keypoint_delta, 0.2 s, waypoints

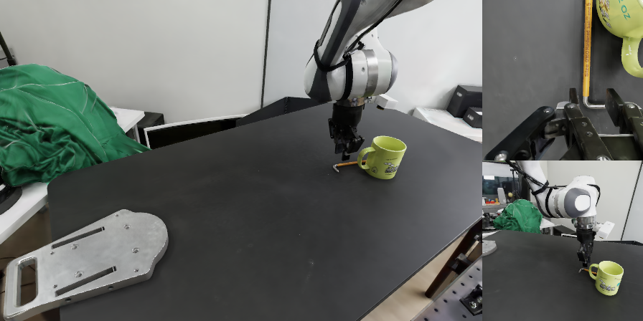R 307 432 685, 15 99 4, 27 0 -96, 33. Camera 479, 2 56 83, 100 -3 0

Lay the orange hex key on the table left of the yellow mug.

R500504503501501494498500503
